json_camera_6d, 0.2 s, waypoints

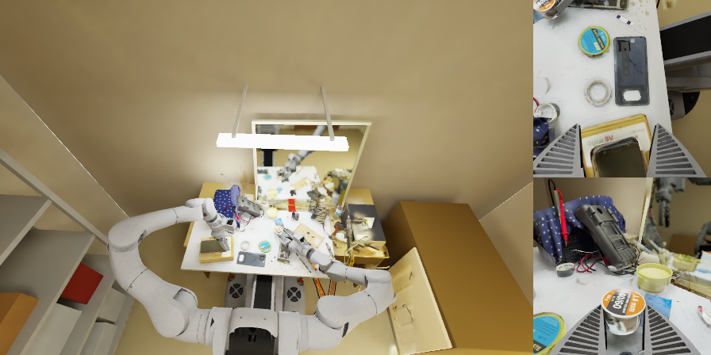R 84 333 1384, -62 -30 72, 74 -51 43, 46. L -200 346 1239, 24 66 71, -15 75 -64, 87. Camera 1313, -1 -65 -76
{"right": {"position": [0.084, 0.333, 1.384], "rotation": [-0.239, -0.802, -0.547, 0.744, -0.513, 0.428], "gripper": 0.046}, "left": {"position": [-0.200, 0.346, 1.239], "rotation": [0.959, -0.045, -0.279, -0.152, 0.750, -0.644], "gripper": 0.087}}

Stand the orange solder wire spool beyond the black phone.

{"right": {"position": [0.086, 0.334, 1.386], "rotation": [-0.238, -0.808, -0.540, 0.749, -0.506, 0.428], "gripper": 0.039}, "left": {"position": [-0.200, 0.346, 1.239], "rotation": [0.959, -0.045, -0.279, -0.152, 0.750, -0.644], "gripper": 0.088}}
